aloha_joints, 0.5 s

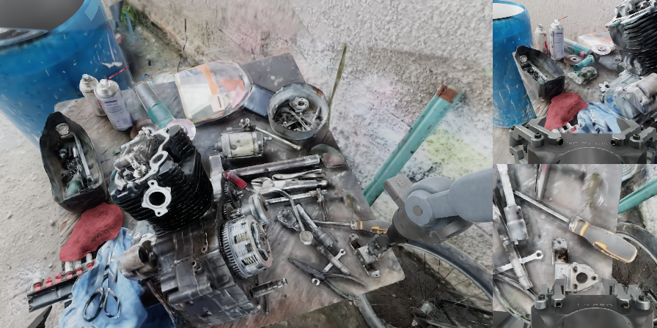R joints -100 -57 27 126 145 -18 13, 292 -299 42, 0 1 -100, 18 -98 -1, 53. L joints 131 -51 -110 -121 -52 34 52, 297 447 235, 74 -33 -59, -40 -92 2, 103. Camera 124 76 901, 48 -10 -87, -20 -98 0
[2.294, -0.882, -1.923, -2.120, -0.913, 0.596, 0.913, 1.00, -1.738, -1.000, 0.464, 2.194, 2.522, -0.319, 0.232, 0.51]

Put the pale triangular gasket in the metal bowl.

[2.294, -0.882, -1.923, -2.120, -0.913, 0.596, 0.913, 1.00, -1.727, -0.999, 0.460, 2.198, 2.523, -0.323, 0.232, 0.24]
